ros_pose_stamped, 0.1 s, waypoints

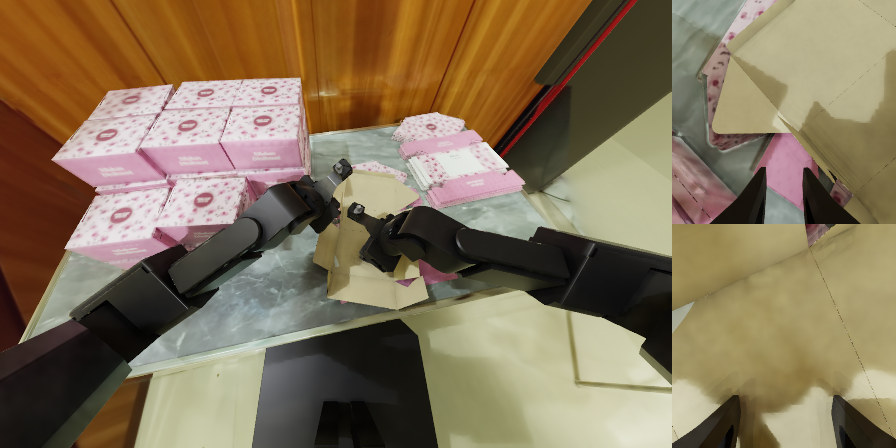R 409 -53 19, 22 33 -92, 84 -55 1, 51. L 503 37 78, 61 -39 -69, -72 -64 -27, 21. Base. Camera 220 25 457, 50 0 -86, 0 -100 0
right_pose: {position: {x: 0.4088, y: -0.0530, z: 0.0193}, orientation: {x: -0.861, y: -0.466, z: -0.180, w: 0.093}}
right_gripper: {position: 0.0513}
left_pose: {position: {x: 0.5035, y: 0.0373, z: 0.0782}, orientation: {x: 0.818, y: -0.421, z: 0.390, w: 0.037}}
left_gripper: {position: 0.0207}
base: {forward: 0.0000, left: 0.0000, turn_left: 0.000}

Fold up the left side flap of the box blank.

right_pose: {position: {x: 0.4072, y: -0.0549, z: 0.0145}, orientation: {x: -0.863, y: -0.466, z: -0.170, w: 0.090}}
right_gripper: {position: 0.0524}
left_pose: {position: {x: 0.4996, y: 0.0441, z: 0.0807}, orientation: {x: 0.815, y: -0.424, z: 0.392, w: 0.049}}
left_gripper: {position: 0.0203}
